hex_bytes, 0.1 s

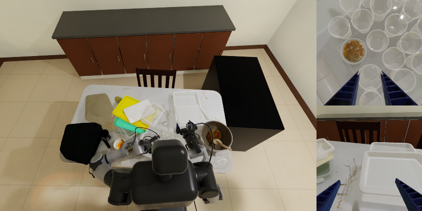R 205 1157 542, -23 25 94, 97 2 23, 103. L -43 1274 376, 39 88 27, 56 0 -83, 41. Camera 1330, 0 85 52, 100 0 0

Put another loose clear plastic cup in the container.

8008008008008008000007E98058197FD7F97FBA2E
